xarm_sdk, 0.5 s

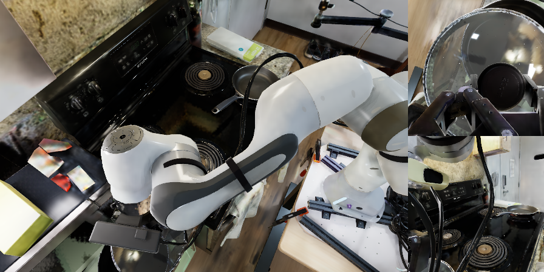R 497 544 216, -11 29 -95, 93 37 0, 55. Camera 312 557 882, 27 -46 -85, -86 -51 0
arm.set_servo_cartesian([497.3, 543.8, 215.6, 179.9, -18.1, 112.0])
arm.set_gripper_position(534)

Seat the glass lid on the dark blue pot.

arm.set_servo_cartesian([518.3, 611.0, 218.4, 179.9, -18.1, 110.4])
arm.set_gripper_position(147)
